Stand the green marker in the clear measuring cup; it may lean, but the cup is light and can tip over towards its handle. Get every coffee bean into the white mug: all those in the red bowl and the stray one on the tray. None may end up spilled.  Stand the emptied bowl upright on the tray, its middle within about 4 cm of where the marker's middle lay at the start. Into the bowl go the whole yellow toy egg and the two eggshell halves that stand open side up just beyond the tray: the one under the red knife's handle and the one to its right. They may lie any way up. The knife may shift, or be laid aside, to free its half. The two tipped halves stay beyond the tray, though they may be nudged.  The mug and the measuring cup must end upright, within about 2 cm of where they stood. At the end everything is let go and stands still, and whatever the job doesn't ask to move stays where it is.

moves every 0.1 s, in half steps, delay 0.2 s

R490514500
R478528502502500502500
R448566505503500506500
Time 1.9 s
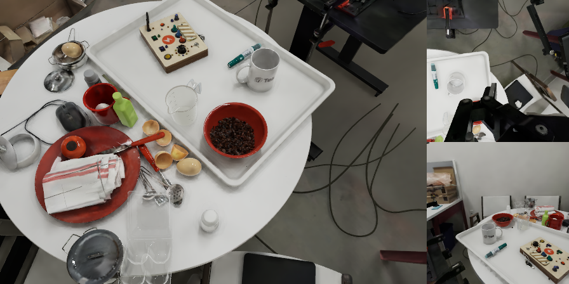C563 R594545392518596478560471425087e639480512

R420598509504500510500
R394626522506498513500
R382642534508498513500
R379648542508498513500
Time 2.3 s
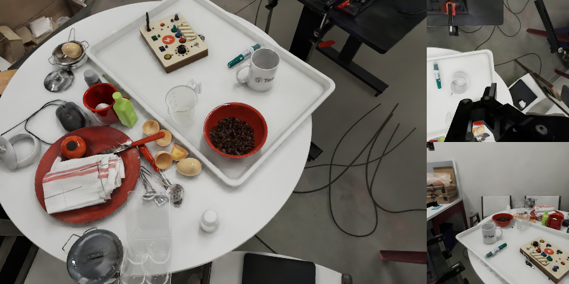C563 R585558393514597479560475424087e637477508

R380648546508498513500
R381648550509496515500
R383648552509496515500
R383648552510496513500
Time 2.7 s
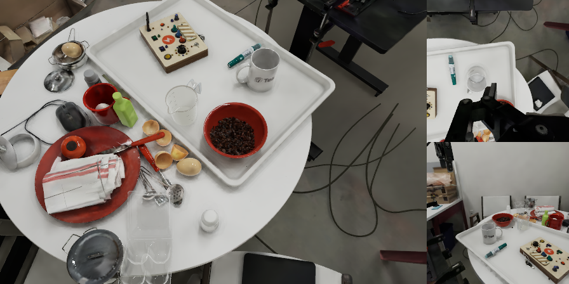C563 R570577399509598482561480423087e632472499

R383650552510496513500
R383652550510496513500
R383654550510496513500
R383658550510496511500
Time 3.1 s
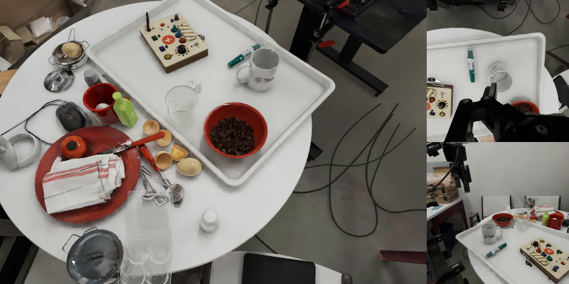C563 R555598406502599486562488423087e620467484

R383660550510496511500
R384656547510496511500
R386652543510496509500
R415624538507496507500
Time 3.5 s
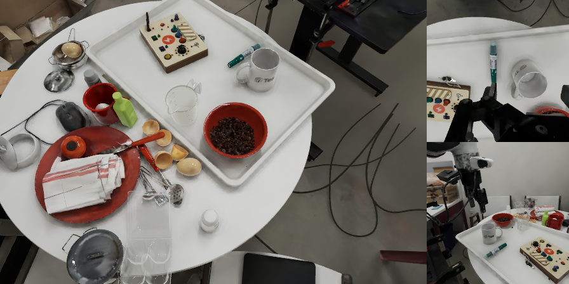C563 R538622415495599491563496423087e595469466

R445598535507498505500
R467560522505498503500
R479528510
R483508497
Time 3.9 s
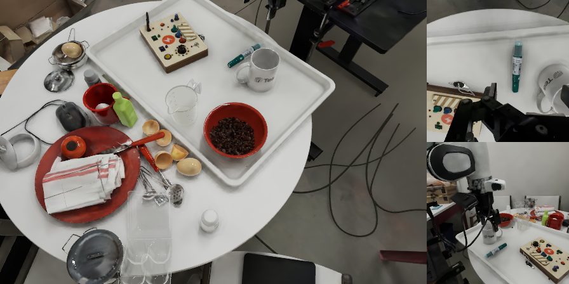C563 R532636421494600494563500422087e580474456

R485496494
R485496496
R486496498
R488496500
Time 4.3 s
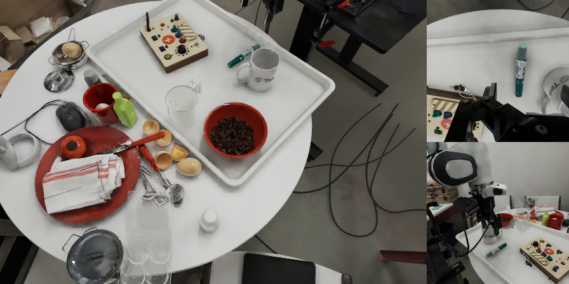C563 R531637421493600494564500423087e577476454

R492498499
hold
hold
hold
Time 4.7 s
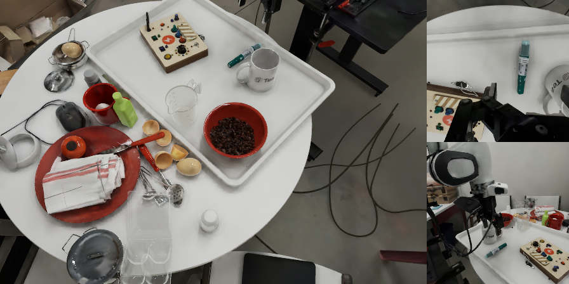C563 R530637421492600494564501423087e577476454

hold
R502514498
R501526496
R501558492500502500463
R502586488500504500463
R506614487500504500466
R510632486500504498476
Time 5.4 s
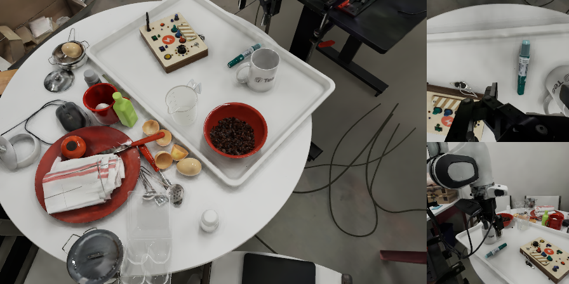C563 R530641421491599494564501423075e573480450

R513630490500504498485
R515620491500504498495
R513594494
R511574494
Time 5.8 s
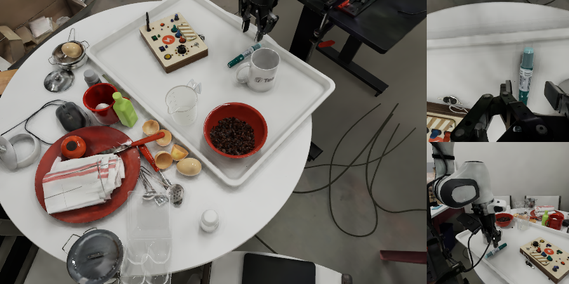C563 R532657420491599494563501423051e562491441

R507548493
R507532493
R507516493
R507508495
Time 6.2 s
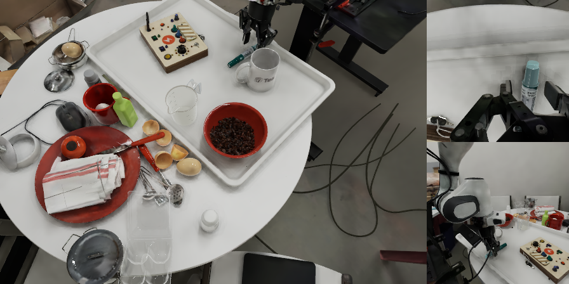C563 R533666421492600495563501423051e556500436

R507502495
R505500495
R505500495498504498460
R505502495498504498460
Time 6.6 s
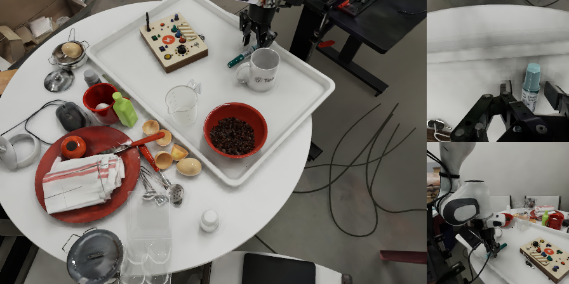C563 R533667421491599495563501423051e555502436

R505502495498504498460
R505502495498502498463
R502502500498502500472
R500502502500502500479
